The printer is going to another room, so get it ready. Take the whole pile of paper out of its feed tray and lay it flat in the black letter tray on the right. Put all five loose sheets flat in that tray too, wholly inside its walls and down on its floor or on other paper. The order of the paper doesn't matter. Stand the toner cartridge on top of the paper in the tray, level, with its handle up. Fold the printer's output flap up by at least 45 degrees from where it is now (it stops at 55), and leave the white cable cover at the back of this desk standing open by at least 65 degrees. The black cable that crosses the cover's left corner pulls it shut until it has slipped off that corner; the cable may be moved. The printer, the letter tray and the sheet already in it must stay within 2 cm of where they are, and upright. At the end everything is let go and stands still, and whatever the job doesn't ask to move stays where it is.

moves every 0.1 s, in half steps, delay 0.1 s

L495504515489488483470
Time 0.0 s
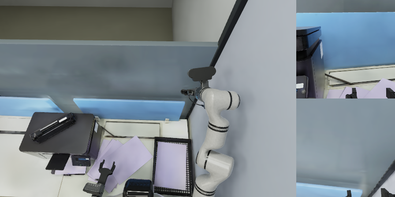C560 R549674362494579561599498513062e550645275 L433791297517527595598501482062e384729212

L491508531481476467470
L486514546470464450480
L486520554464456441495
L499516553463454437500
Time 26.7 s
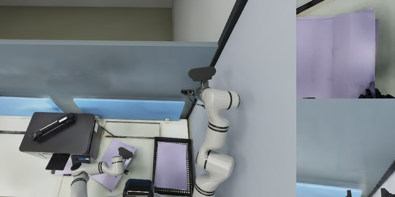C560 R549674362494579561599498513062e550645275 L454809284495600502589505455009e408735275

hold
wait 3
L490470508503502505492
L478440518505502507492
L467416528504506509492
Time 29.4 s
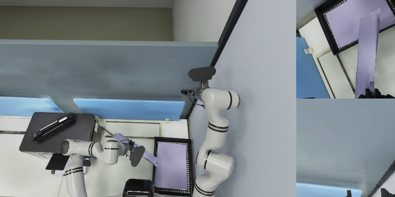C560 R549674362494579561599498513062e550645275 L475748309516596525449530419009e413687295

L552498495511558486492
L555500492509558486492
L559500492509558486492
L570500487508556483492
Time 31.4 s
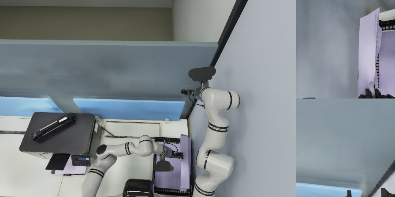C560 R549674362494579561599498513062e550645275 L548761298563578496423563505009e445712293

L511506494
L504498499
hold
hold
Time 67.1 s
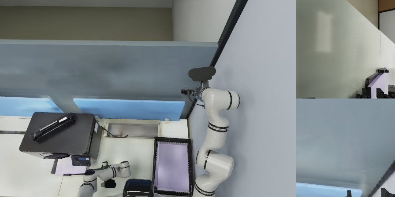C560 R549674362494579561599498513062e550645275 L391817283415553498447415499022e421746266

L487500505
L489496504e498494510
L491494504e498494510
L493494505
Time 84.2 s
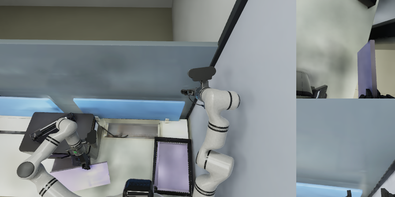C560 R549674362494579561599498513062e550645275 L416753284514589457529455416007e383676272

L580490591497450495494
L584494586495450495494
L584494582495450495494
L594502568496450491494
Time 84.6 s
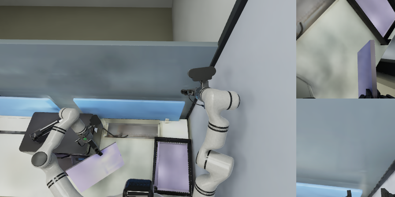C560 R549674362494579561599498513062e550645275 L431751302532588464558452434007e390680281

L603506555499450487494
L611514537500450484494
L611522524502452482494
L613526517502452480494
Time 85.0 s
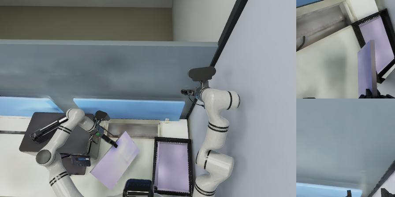C560 R549674362494579561599498513062e550645275 L453753312550584478573446459007e391683283

L615526519503450478494
L618526514503452478494
L620530512502454480494
L624534503502466480494
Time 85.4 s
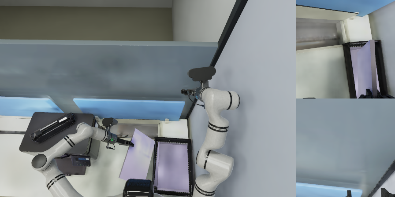C560 R549674362494579561599498513062e550645275 L477759315565576499575435485007e387687280

L628534495503476478494
L632534486503490478494
L634534476502498480494
L631536473500500480494
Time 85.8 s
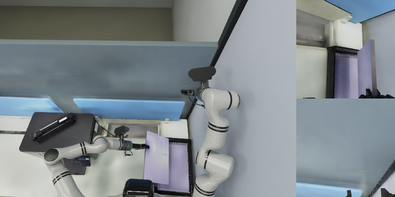C560 R549674362494579561599498513062e550645275 L502768313574567510567426497007e394694285

L629534473502504480494e580562536
L599526479501502484494e565556522
L573518475502504490494
L537506490503504495494
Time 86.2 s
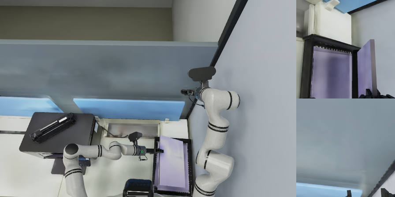C560 R549674362494579561599498513062e550645275 L522775309580559510559419498007e407703292

L517496498
L503498503
L503498503
L503496503
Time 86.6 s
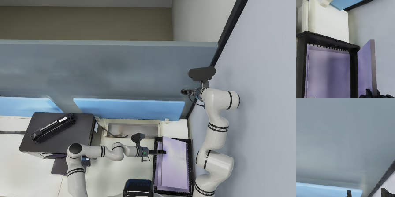C560 R549674362494579561599498513062e550645275 L525776308581558509558419496007e410704293

L502496500
hold
hold
hold
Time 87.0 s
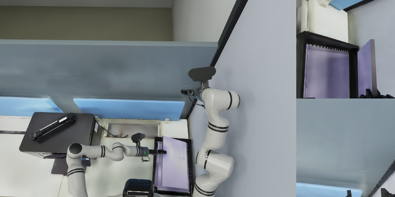C560 R549674362494579561599498513062e550645275 L526775308582557509558418496007e410705293

hold
L509524498499498496494
L515548495498498491494
L517564489496500489494
L517560487495500487494e493640429
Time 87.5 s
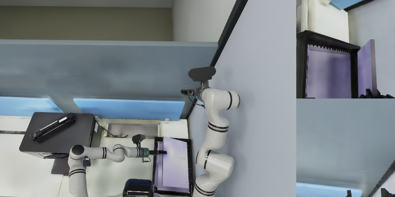C560 R549674362494579561599498513062e550645275 L528781308583554511555417493007e411712290

L512560484488496487494
L507560477488498491494
L507546487492500488494
L502546490492500488494
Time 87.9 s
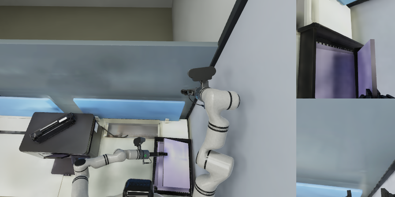C560 R549674362494579561599498513062e550645275 L529792308587548511548413494007e412734277

L500540484491500486494
L500530484494500482494
L499518485492500488494
L505506487493500496494
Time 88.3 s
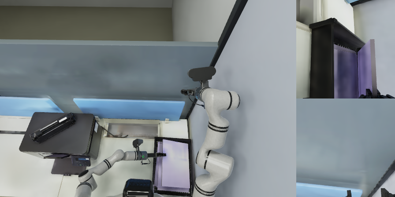C560 R549674362494579561599498513062e550645275 L528799308591540510540409496007e416744266

L506496493
L503498497
L501500496
hold
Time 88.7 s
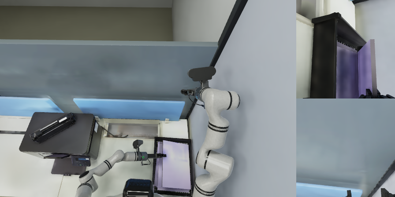C560 R549674362494579561599498513062e550645275 L528799307592539509540408498007e417745265

hold
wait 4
L500500500500500500540
L500500500500500500540
L500500500500500500540
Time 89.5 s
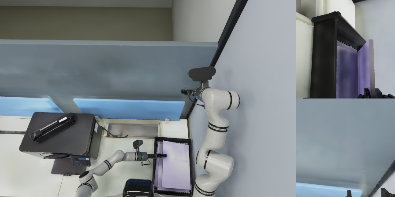C560 R549674362494579561599498513062e550645275 L528799307592539509540408498023e417745265

L500500500500500500529
L500500500500500500516
L500500500500500500507
hold
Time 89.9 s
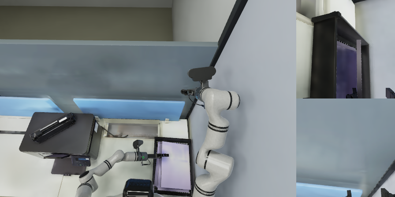C560 R549674362494579561599498513062e550645275 L528799307592539509540408498061e417745265

hold
hold
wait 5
L500510500502500517500
L502520498503500533500
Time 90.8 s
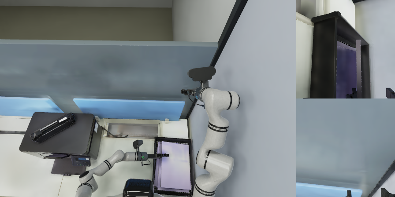C560 R549674362494579561599498513062e550645275 L528799307592539509540408498062e417745265

L500522510511502545500
L494526517512502539500
L497508522514504530500
L500510520515506534500
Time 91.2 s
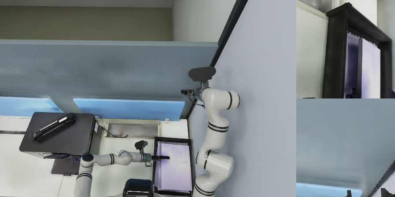C560 R549674362494579561599498513062e550645275 L528807304576564508564423501062e420727285

L501522515513506542500e565474520
L497532505511506543500
L499526496505504534500
L503512497502502517500
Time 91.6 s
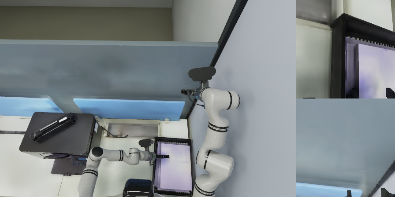C560 R549674362494579561599498513062e550645275 L527812307557582511582443495062e432718292

L505502497
hold
hold
hold
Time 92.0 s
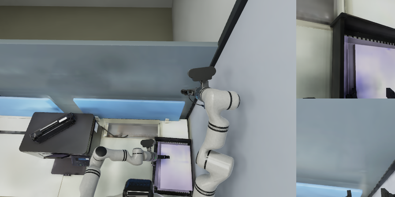C560 R549674362494579561599498513062e550645275 L527813307553584512585447495062e436717292

hold
L494488499
L488474499
L482450506
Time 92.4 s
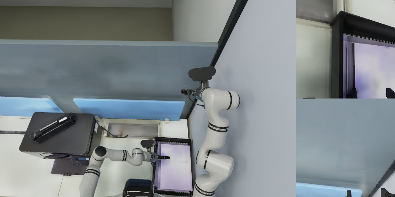C560 R549674362494579561599498513062e550645275 L527811306553584511585447495062e435716293

L479436512
L477408513
L469392512
L472408514e459458507
